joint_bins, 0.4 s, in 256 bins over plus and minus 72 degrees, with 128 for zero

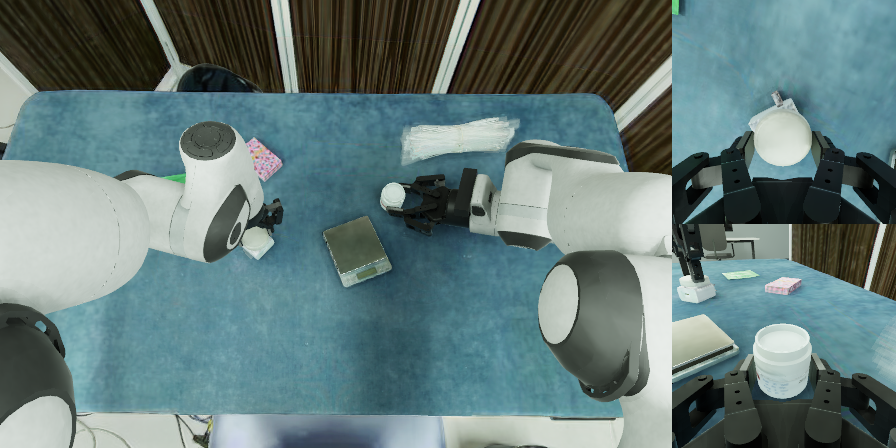R joints -5 48 1 -106 88 110 162, 613 -86 23, 20 93 -31, 98 -21 0, 45. L joints 0 16 -6 -139 4 154 -82, 489 194 56, 0 -1 -100, 48 -88 0, 51. Camera 198 3 850, 39 4 -92, 11 -99 0

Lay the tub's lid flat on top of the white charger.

128 128 128 128 128 128 128 16 129 128 128 128 127 128 128 32
